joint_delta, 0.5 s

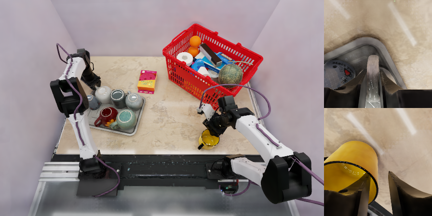R joints 10 66 38 -47 -13 -38, 188 -253 70, 20 26 -94, 77 -64 -1, 30. L joints 12 136 119 -63 -8 -39, 464 402 51, 12 16 -98, 78 -62 -1, 18. Camera -108 11 855, 48 0 -88, 0 -100 0

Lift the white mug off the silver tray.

R495488517465503494500 L500499520479500495482
